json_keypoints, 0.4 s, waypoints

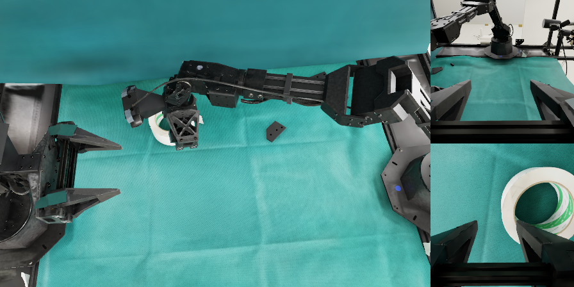R 166 104 81, -3 23 -97, 99 17 1, 44. L 1 182 296, 0 -100 -4, -100 0 2, 68. Camera -195 28 780, 42 -1 -91, -8 -100 -2
{"right": {"points": [169.8, 76.7, 198.0, 134.4, 98.4, 81.0, 197.6, 109.0, 81.3]}, "left": {"points": [1.2, 302.0, 300.6, -42.4, 182.0, 296.9, 45.2, 182.2, 295.0]}}

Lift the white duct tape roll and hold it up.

{"right": {"points": [183.0, 87.5, 213.8, 146.8, 109.0, 97.0, 209.3, 120.2, 96.9]}, "left": {"points": [1.2, 301.9, 300.6, -42.4, 181.9, 296.9, 45.2, 182.1, 295.0]}}
